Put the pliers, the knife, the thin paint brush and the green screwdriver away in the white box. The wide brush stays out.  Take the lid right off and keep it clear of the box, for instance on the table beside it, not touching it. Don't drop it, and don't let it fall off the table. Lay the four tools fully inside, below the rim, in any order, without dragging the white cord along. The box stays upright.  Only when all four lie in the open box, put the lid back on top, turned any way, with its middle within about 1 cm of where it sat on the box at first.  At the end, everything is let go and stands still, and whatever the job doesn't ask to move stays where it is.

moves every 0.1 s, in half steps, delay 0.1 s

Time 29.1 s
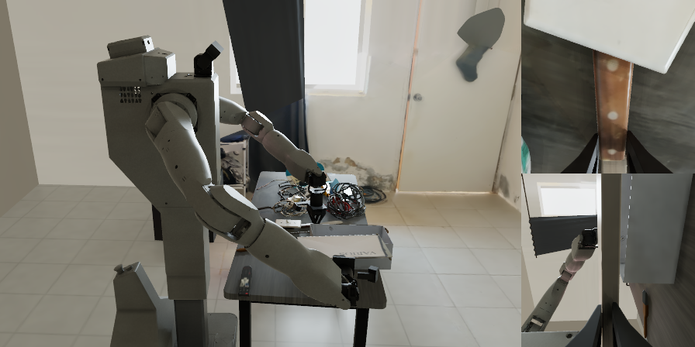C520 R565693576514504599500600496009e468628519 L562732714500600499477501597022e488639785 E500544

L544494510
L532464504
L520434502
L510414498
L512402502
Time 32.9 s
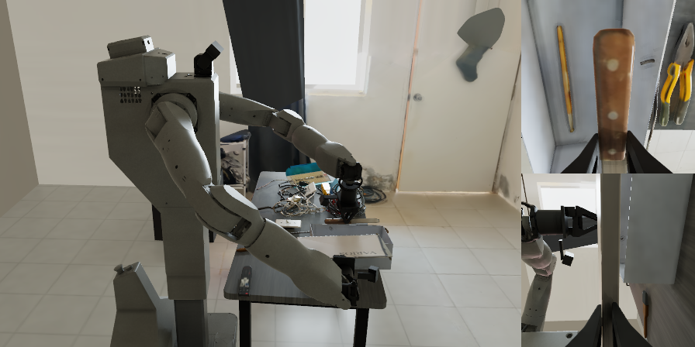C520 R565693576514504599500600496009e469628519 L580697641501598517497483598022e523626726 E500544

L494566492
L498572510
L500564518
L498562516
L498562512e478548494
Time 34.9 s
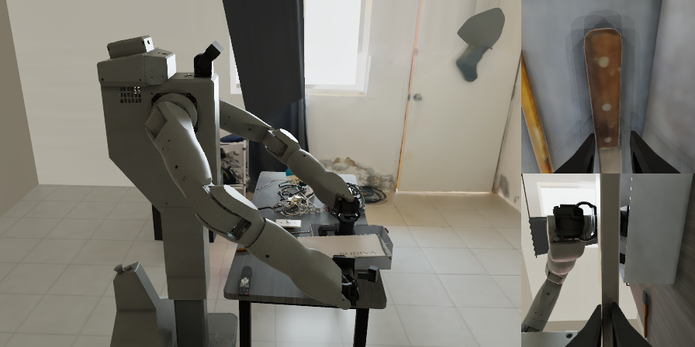C520 R565693576514504599500600496008e468628519 L579728646500598518497482598028e515644718 E500544

L498504500
L498504500
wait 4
L500466494
L502430486
L504402480
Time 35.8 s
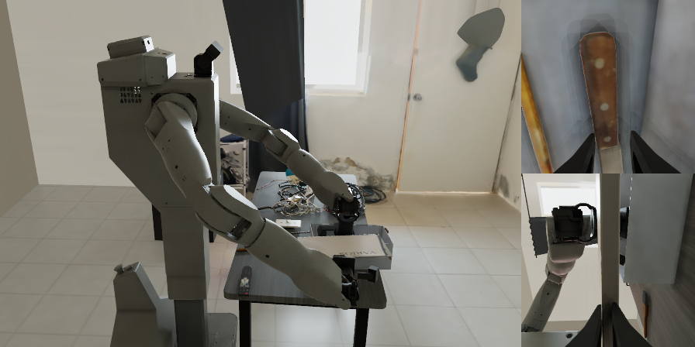C520 R565693576514504599500600496008e468628519 L578724645499598520498480598028e517642719 E500544

L512386478
L512390498498500500540
L512402520496498500540
L520440556494494500536e518446568
L524474580494494498518e510454580
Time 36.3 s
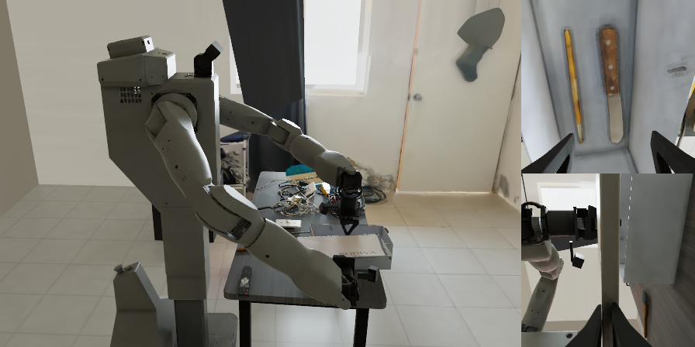C520 R565693576514504599500600496008e468628519 L579699643500599515498485599070e520633725 E500544

L528486590496494498508
L524488584494494500500
L518492578492494500500
L516492574492494500500
L518494574492496500500e488482566
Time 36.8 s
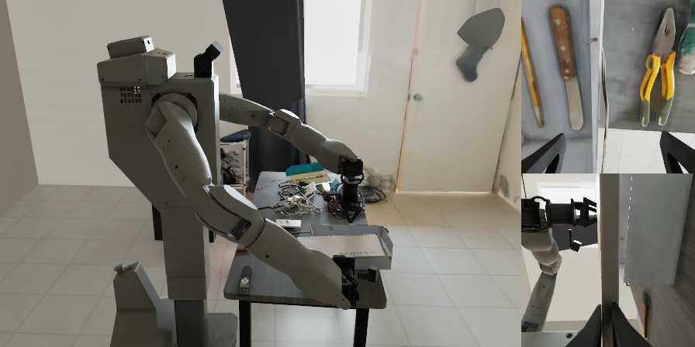C520 R565693576514504599500600496008e468628519 L585697662500599510494490599075e520627743 E500544

L518498578492496500500e486484564
L518496580494494500500
L518516572492494500500
L514538562492496500500
L508548558494496502500
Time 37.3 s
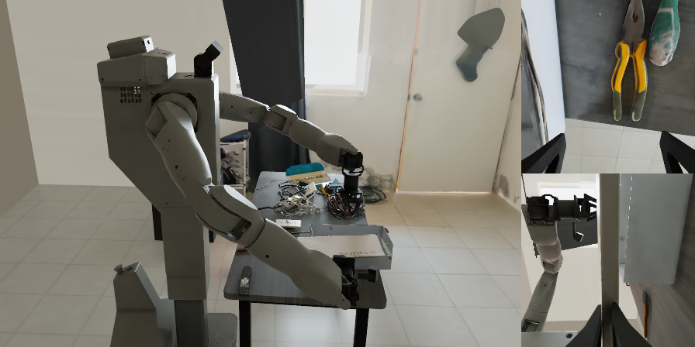C520 R565693576514504599500600496008e468628519 L590699679501600502490498600075e516627754 E500544

L502564542
L500572524498498502500
L498570512
L494544504
L496534500
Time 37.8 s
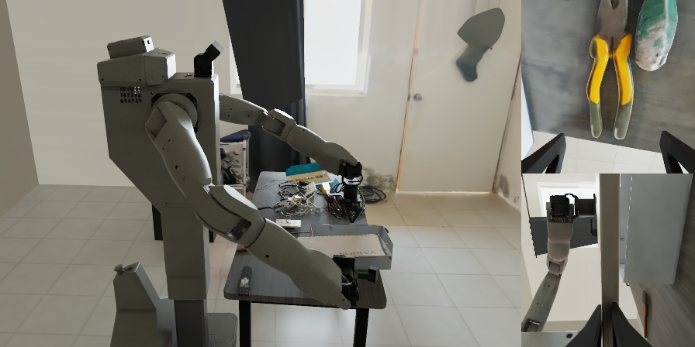C520 R565693576514504599500600496008e468628519 L590714686499600500489500599075e513632756 E500544

L500532500
L502532500
L500528500
L496524500
L496520502
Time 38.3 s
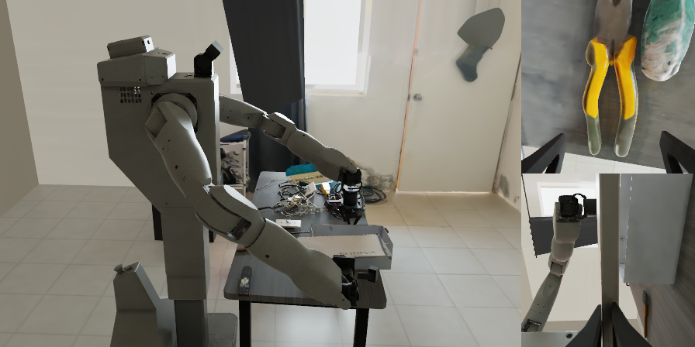C520 R565693576514504599500600496008e468628519 L590720685500600500489500599075e512635754 E500544

L498518502
L500516500
L498518500
L498516500
L498510500
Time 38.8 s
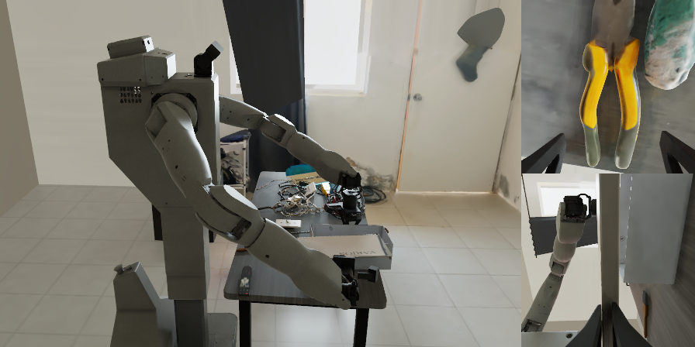C520 R565693576514504599500600496008e468628519 L590724685500600500489500599075e512636753 E500544

L498504502
hold
hold
L506518502498498498500
L510536502
L502540502
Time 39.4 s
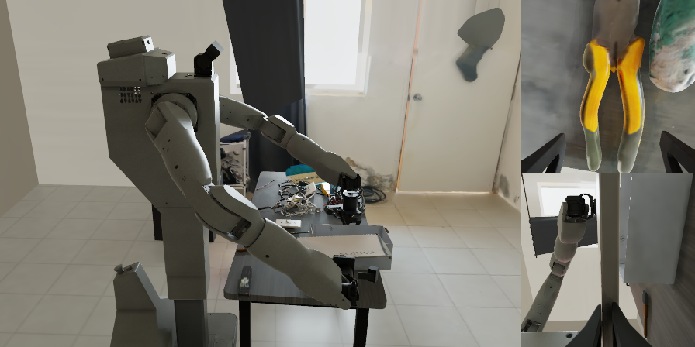C520 R565693576514504599500600496008e468628519 L592727686502600499488501599075e512637752 E500544

L496532498
L496520496
L500514498
L500508500500500500460
L500504502500500500460
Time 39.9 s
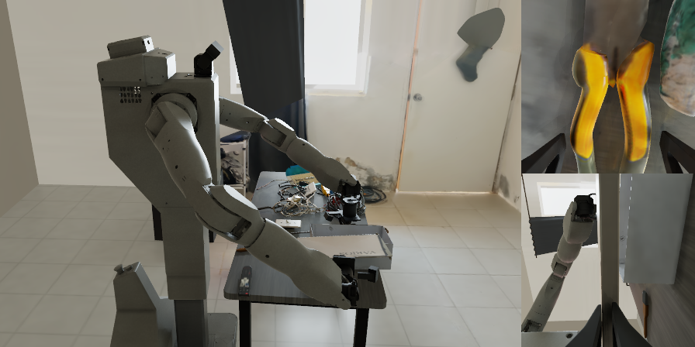C520 R565693576514504599500600496008e468628519 L591732685501600499488501599063e511640750 E500544

L500502500500500500460
L500500502500500500460
L500500502502500500460
L500500502502500500460
L500472500
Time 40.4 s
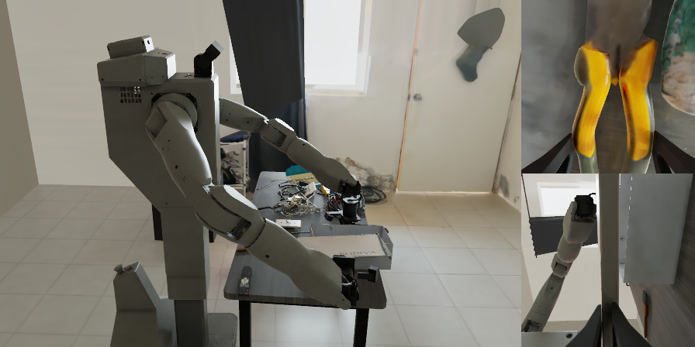C520 R565693576514504599500600496008e468628519 L591732685501600499488501599061e511639750 E500544

L500444500e498488522
L500416498e500476530
L508398498
L512430508
L514466504
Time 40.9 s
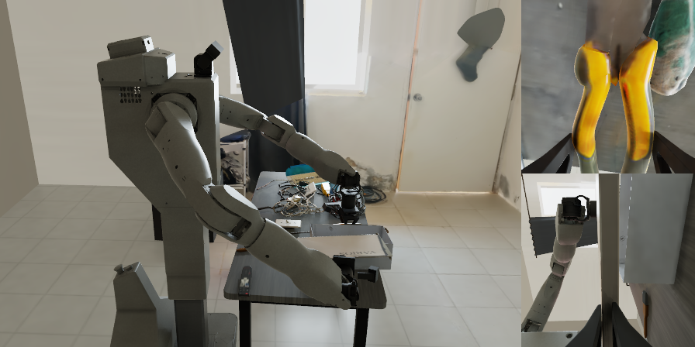C520 R565693576514504599500600496008e468628519 L590718685500600500490500599061e511637754 E500544

L506490502
hold
L500496496
L504492496
L504490496
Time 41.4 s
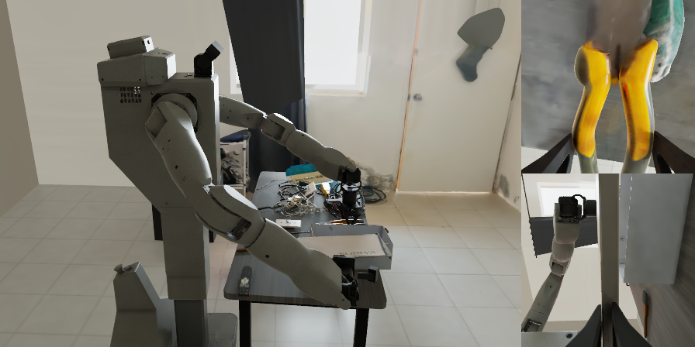C520 R565693576514504599500600496008e468628519 L590718686500600501489499599061e512635756 E500544

L504492496
L502496498
hold
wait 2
L500470484498500500490
L498438466496502500490
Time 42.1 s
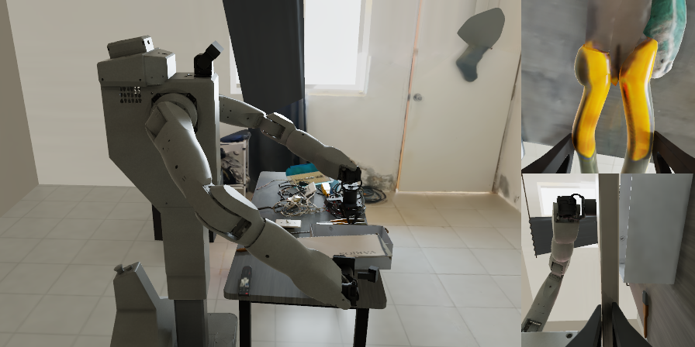C520 R565693576514504599500600496008e468628519 L590716686500600501488499599061e513634755 E500544

L502410444494506500490
L508400432494506498490
L506426428494506498490
L500454422494506498490
L494474428496506500490
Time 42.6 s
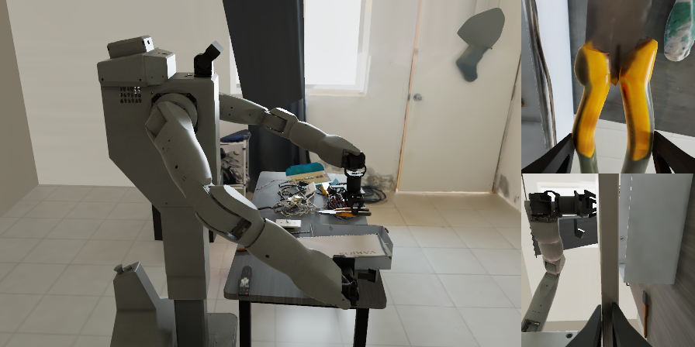C520 R565693576514504599500600496008e468628519 L591697670501600495492505600061e517629751 E500544

L492488426
L496492424496504500490
L500494426
L498498450
L500498458498502500490
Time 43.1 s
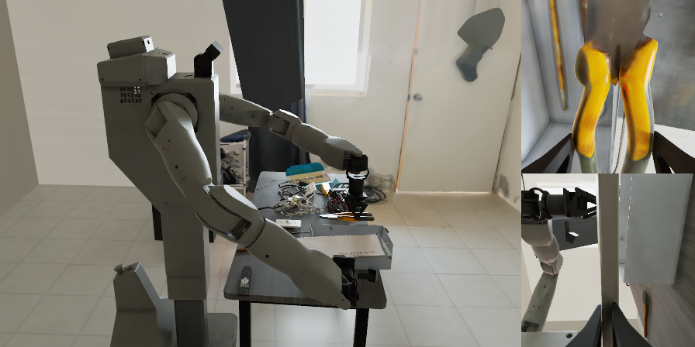C520 R565693576514504599500600496008e468628519 L589695653500600493495507600061e520629740 E500544

L500498462498504500490
L502500466
L500498470
L502500478498500500490
L500498478
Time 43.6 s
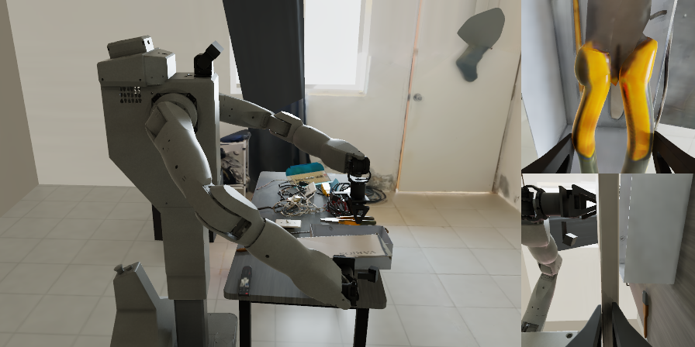C520 R565693576514504599500600496008e468628519 L590695647500600493496507600061e521629734 E500544

L500498480498502498490
L500500482
L500500484
L500500484
L500500488e506490494
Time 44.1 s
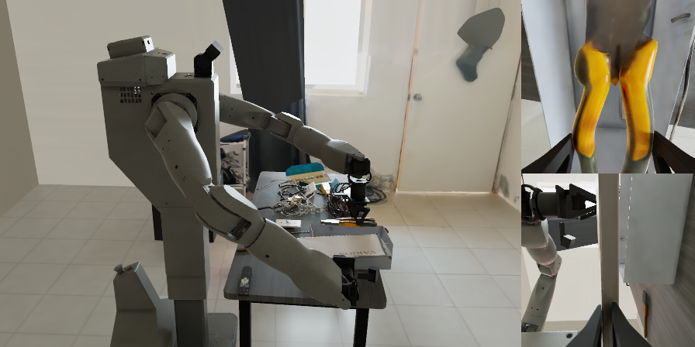C520 R565693576514504599500600496008e468628519 L589695642500600491497509600061e522629732 E500544

L502502496e504490498
L504498500
L504496500
hold
hold
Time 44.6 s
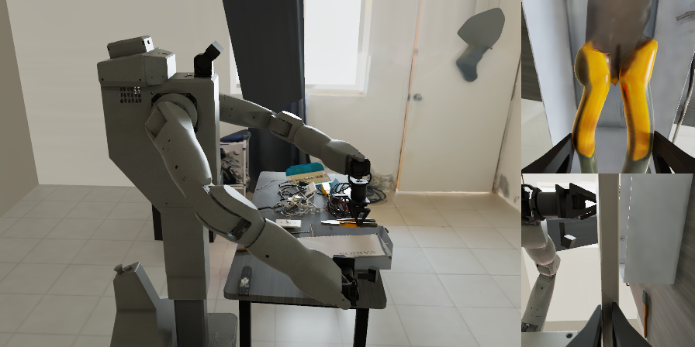C520 R565693576514504599500600496008e468628519 L589695642500600492497508600061e522629730 E500544

hold
L500530496498500502490
L500560492
L496582490
L490560494
L488556490
L496560488
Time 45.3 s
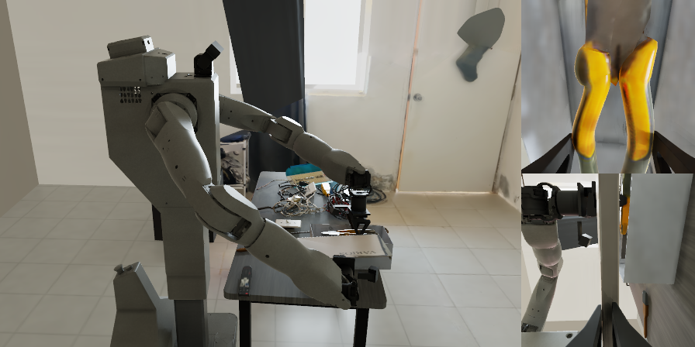C520 R565693576514504599500600496008e468628519 L589709640499600490496510599061e520634726 E500544

L502560490
L492556492
L490548492
L494538492
L496532494
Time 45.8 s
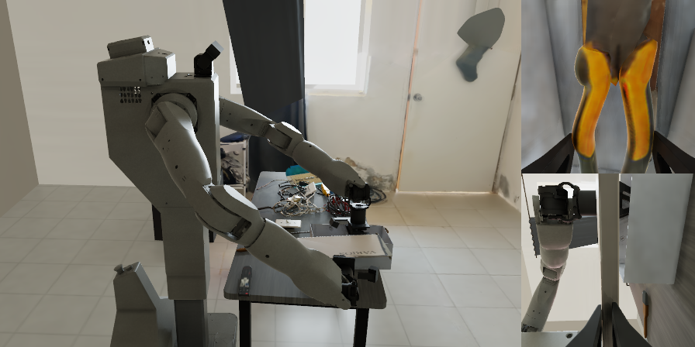C520 R565693576514504599500600496008e468628519 L590720639500600490496510599061e519638721 E500544

L496528496
L494524496
L496520498
L496520496
L496520496
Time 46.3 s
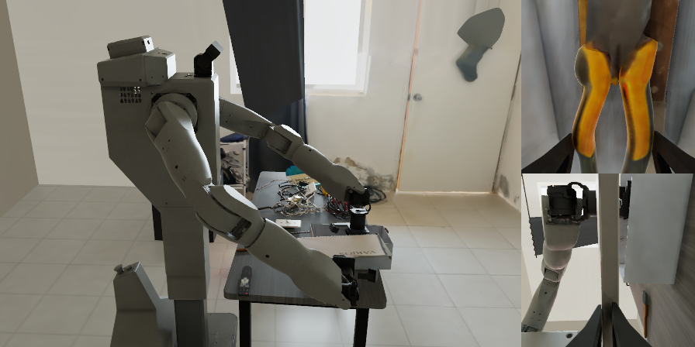C520 R565693576514504599500600496008e468628519 L590724638500600490496510599061e518640719 E500544

L494520496
L494514498
L496508498500502500514
L496506498500502500510
L498506500500502500509
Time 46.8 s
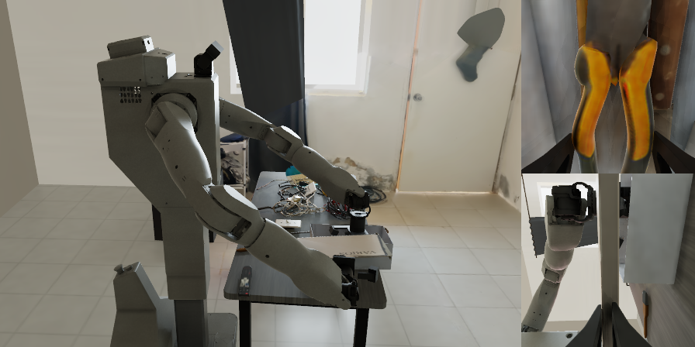C520 R565693576514504599500600496008e468628519 L590726637500599489496511599067e517641717 E500544

L496506502
L494510504
L496508504
L498506504
L498504502
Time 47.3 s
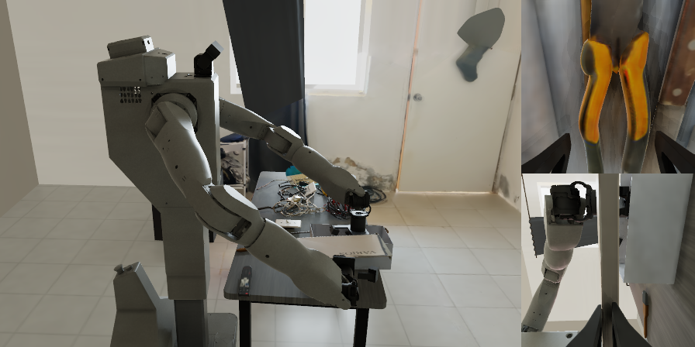C520 R565693576514504599500600496008e468628519 L590726637500599489497511599067e518639719 E500544

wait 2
L500462506
L498422508
L500390504
L516374516
L502388540502498496478
L480406558502498498478
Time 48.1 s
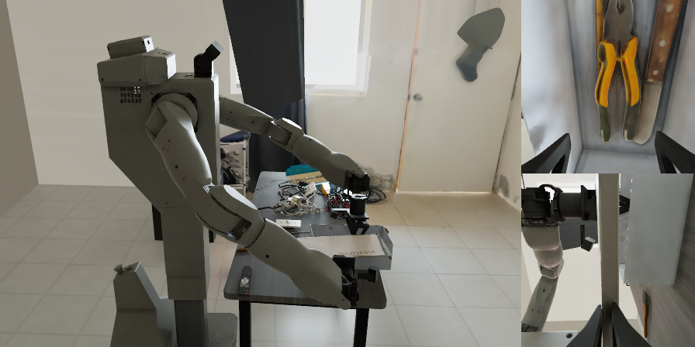C520 R565693576514504599500600496008e468628519 L588702639500600490498510600059e520633729 E500544

L470438568502496500486
L470468576
L468480574504496500500
L478486546
L478500544e482508542
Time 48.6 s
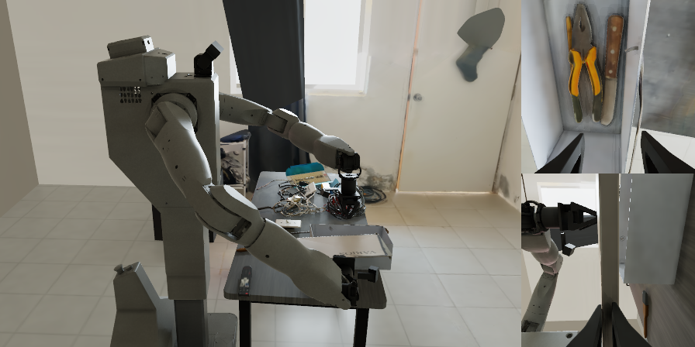C520 R565693576514504599500600496008e468628519 L581693655501600492496508600045e518628747 E500544

L472512552502498500500e476514550
L460518562504498502500
L476516550
L482520552
L474526554502498500500
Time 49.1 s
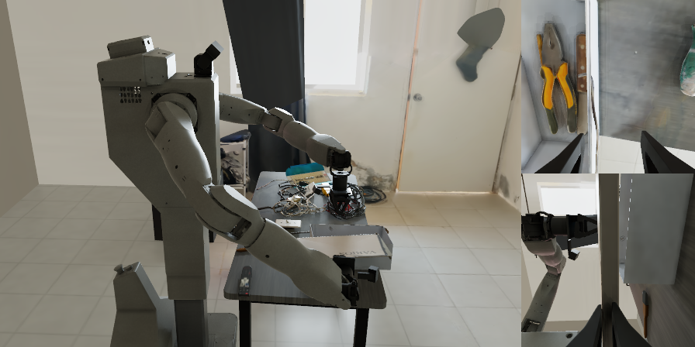C520 R565693576514504599500600496008e468628519 L575695667501600495495505600045e513630758 E500544

L466530560504498500500
L474526542
L476526546
L474526552502496500500
L466530558
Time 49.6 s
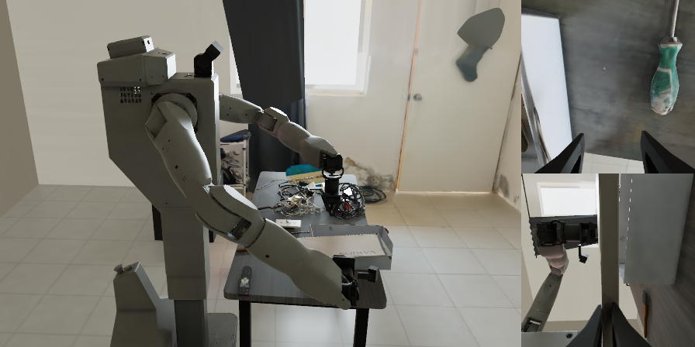C520 R565693576514504599500600496008e468628519 L568701676501600496495504600045e507631767 E500544

L480522546
L478530546504498500500
L474534548
L468536548502498500500e462518536
L474528538e470518526
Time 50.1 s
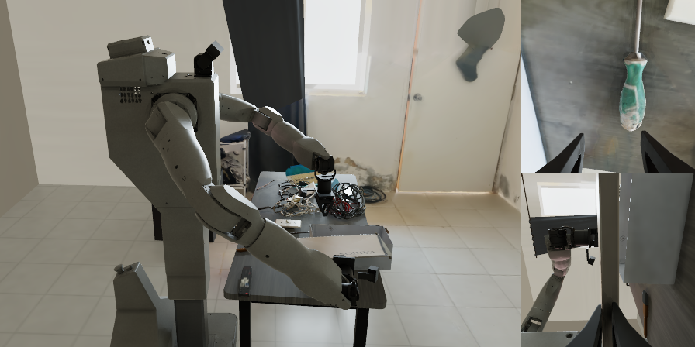C520 R565693576514504599500600496008e468628519 L562708688502600498494502600045e501632775 E500544

L482536526
L492536514
L498532508
L496528504
L496524502
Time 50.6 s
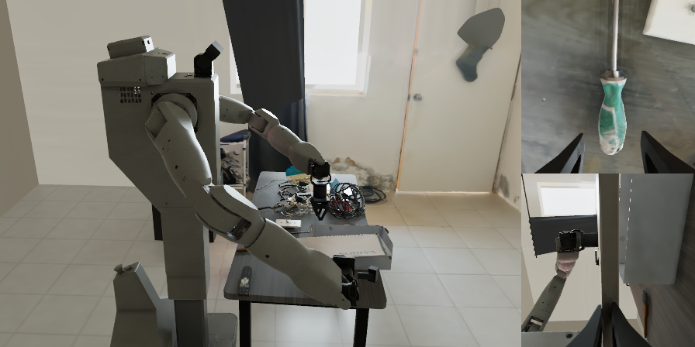C520 R565693576514504599500600496008e468628519 L561715693502600499492501600045e497636778 E500544

L496520502
L496518502
L498516502
L496516502
L496516502
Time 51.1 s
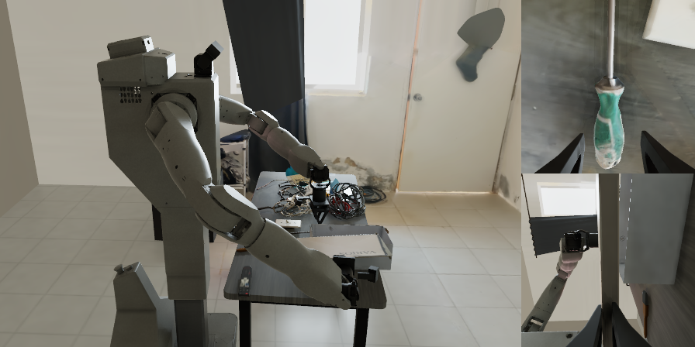C520 R565693576514504599500600496008e468628519 L560719694502600500491501600045e496637778 E500544

L498510500
L498506500
L500502498
hold
L500520496
L500540494500500502500
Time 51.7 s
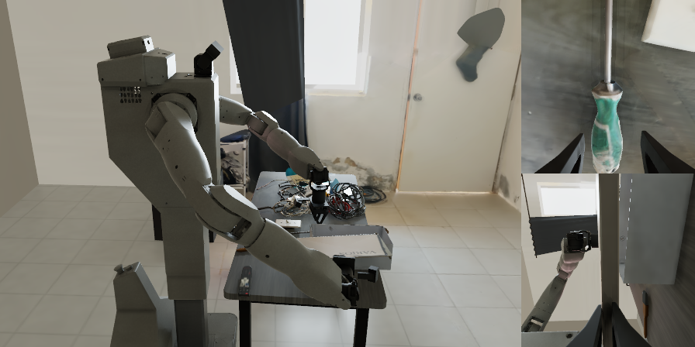C520 R565693576514504599500600496008e468628519 L560721694502600499491501600045e496638777 E500544

L496552494
L494550490
L498534494
L500520496
L500510500500502502460e494514494
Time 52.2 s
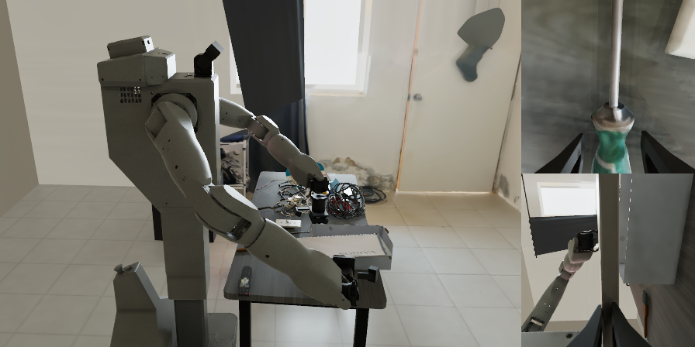C520 R565693576514504599500600496008e468628519 L559732693500600500491500600045e496642774 E500544

L500504500500502502460e494512496
L498504498500500500470
L498502500500500500478
L500500500500500500478
L500500502500500500478
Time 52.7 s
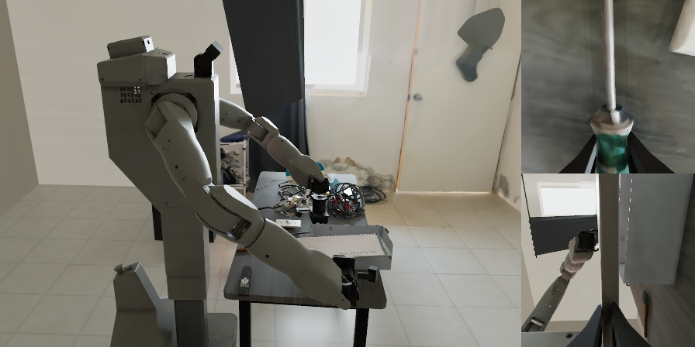C520 R565693576514504599500600496008e468628519 L560732693500600499492501600023e495643774 E500544

L500472500
L500444500
L500418496
L512398502
L516432506
L508474504
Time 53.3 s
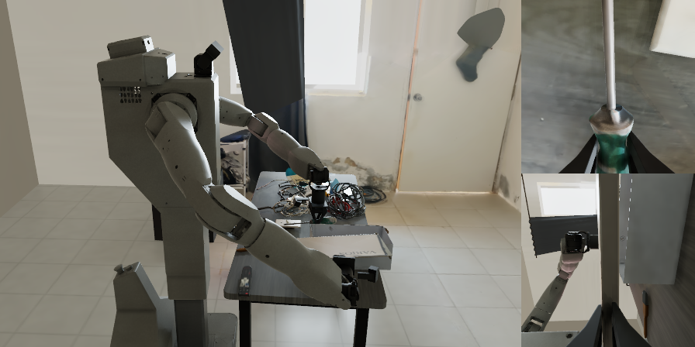C520 R565693576514504599500600496008e468628519 L560715692500600499494501600023e496639777 E500544

hold
L494506502
hold
hold
L502496500
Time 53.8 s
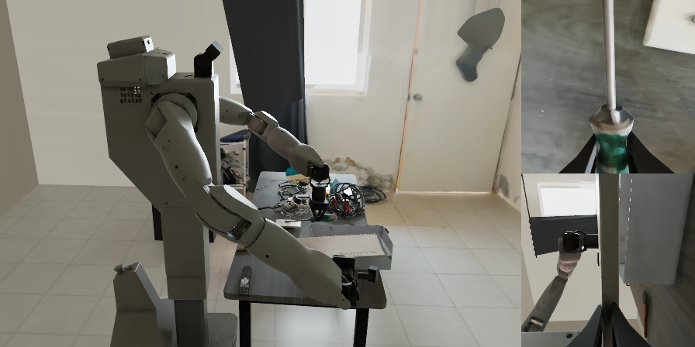C520 R565693576514504599500600496008e468628519 L559717693499600500494500600023e496638778 E500544

L502496500
hold
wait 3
L514474474502500500490
L528448450504502500490
L544430422504504498490
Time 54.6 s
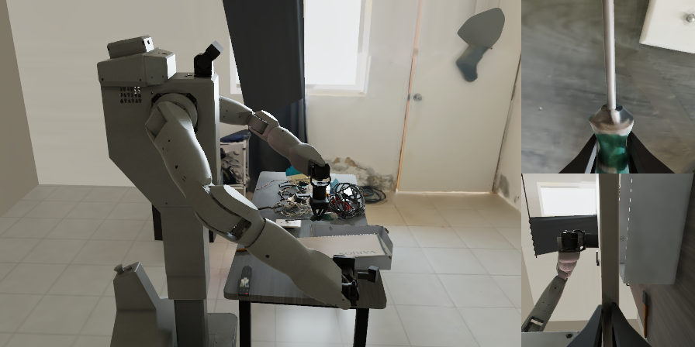C520 R565693576514504599500600496008e469628519 L561713692498600503492497600023e499636774 E500544

L548424402502504498490
L540442412504504498490
L536460428
L532468436504502500490
L532476438504502500490
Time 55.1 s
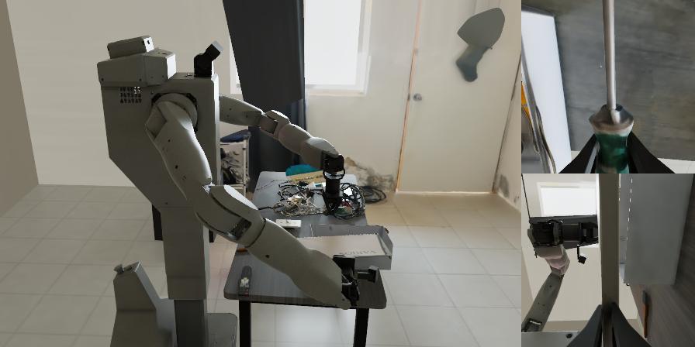C520 R565693576514504599500600496008e469628519 L571699671500600505495495600023e512632758 E500544

L534480436504504500490e542470432
L534482434504504500490e544462428
L538480426504504498490
L540484422
L534494424504504500490
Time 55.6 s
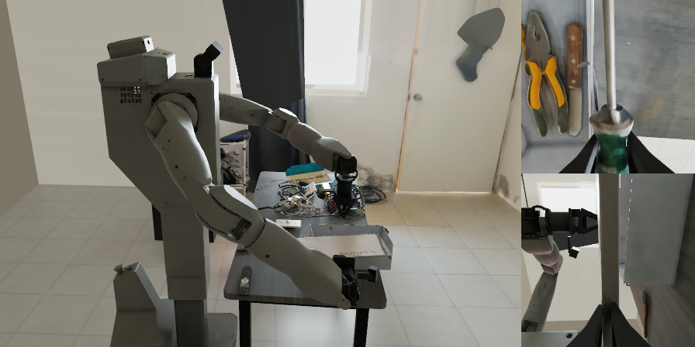C520 R565693576514504599500600496008e469628519 L581695657501600509495491599023e520627742 E500544

L516500454
L518506454e514486444
L526516446502502500490e514490426
L538516448506502500490
L524536458
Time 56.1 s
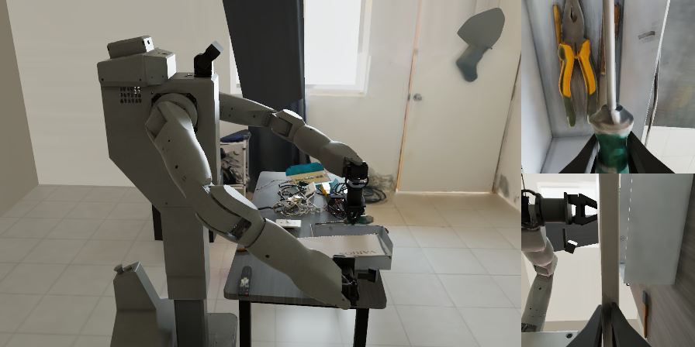C520 R565693576514504599500600496008e469628519 L588697646499599512496488599023e523627726 E500544

L506560466
L502562486
L494574504
L500568516
L500560512e482542488
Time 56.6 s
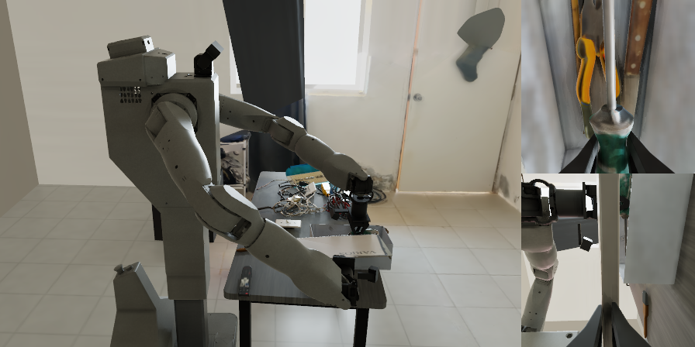C520 R565693576514504599500600496008e468628519 L589711641500599511498489599023e522631715 E500544

L498538506e484536488
L494536502
L492532498
L496528500
L498524504
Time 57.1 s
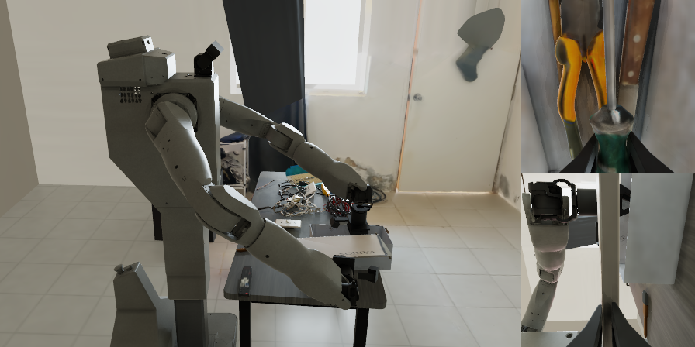C520 R565693576514504599500600496008e468628519 L590718642499599511497489599023e519637714 E500544

L498522504
L498520502
L496520500
L496520500e490518492
L496518502e490518494
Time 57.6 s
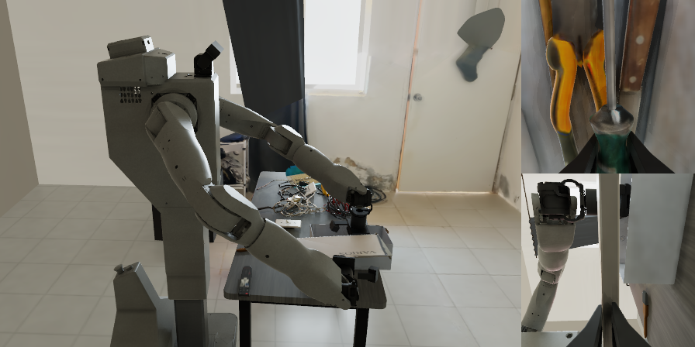C520 R565693576514504599500600496008e468628519 L591722643500599512497488599023e518639713 E500544

L494514500502500500520
L494510500502502500520
L496504500502502500518
L498502500500500500505
L498504502
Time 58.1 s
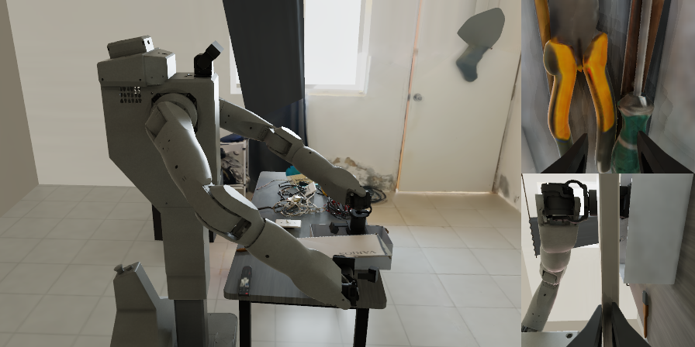C520 R565693576514504599500600496008e468628519 L590724643500599512497488599039e518640712 E500544

L498504502
hold
hold
hold
hold
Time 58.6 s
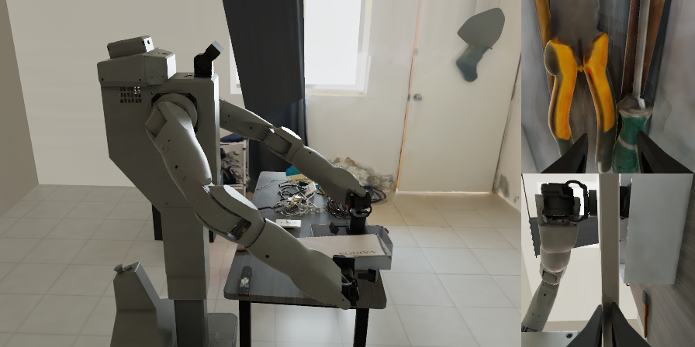C520 R565693576514504599500600496007e468628519 L590723643500599512497488599039e518640713 E500544

hold
R502500504 L500470496
R504500508 L500442492
R504502510 L502434488
R504502514 L508426494
R504502516 L506426502
R506500518 L502426504
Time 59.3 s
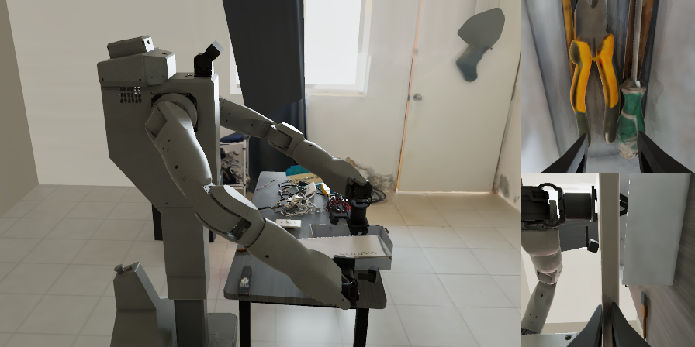C520 R565694577515505599500600495007e469629519 L589709640500599512499488599039e520635716 E500544

R504500516 L504452502
R506500520 L500466526496500500500e514466542
R508500522 L494470554e510464574
R508500526 L498466578496498500500
R510498530 L508466588494496498500
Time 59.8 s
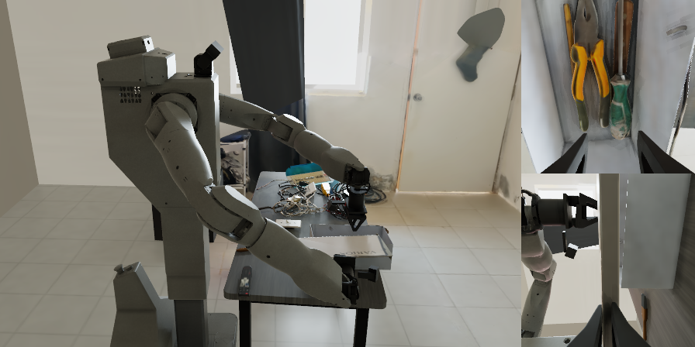C520 R566694580515505599499600495007e469629520 L587699646500600510500490600039e522629727 E500544

R510498532502502500493 L502476586494498500500
R512498532 L496484582494498502500
R506498522 L496490552
R508500524 L494490550494500500500e492480556
R512498530 L492488558494502500500e488478566
